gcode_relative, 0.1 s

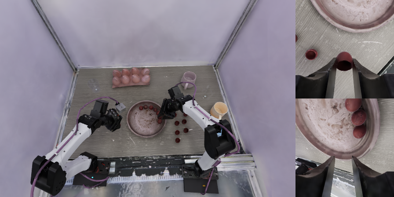R 296 -84 107, 18 43 -88, -15 -88 -46, 34. L 224 178 121, 36 -50 -79, -71 -69 12, 30. Camera -105 -13 1002, 50 2 -86, 5 -100 0

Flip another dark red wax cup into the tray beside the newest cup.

T1 G91 G1 X-0.7 Y1.2 Z7.2 A3.7 B0.3 C0.8 S33.2
T2 G91 G1 X1.9 Y-9.5 Z7.3 A-3.1 B-2.5 C-1.1 S23.5
